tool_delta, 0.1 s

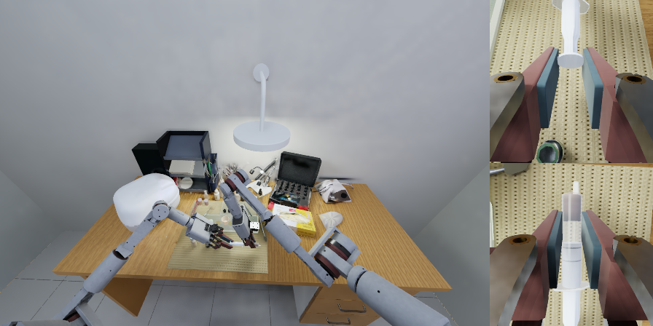R 25 665 378, 29 96 0, -4 1 -100, 13. L -73 676 382, 72 70 -3, -4 1 -100, 17. Base. Camera 734, -1 57 82, 100 1 0

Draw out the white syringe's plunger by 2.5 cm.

R504497502500501500494 L497500497500500500494 B500500500
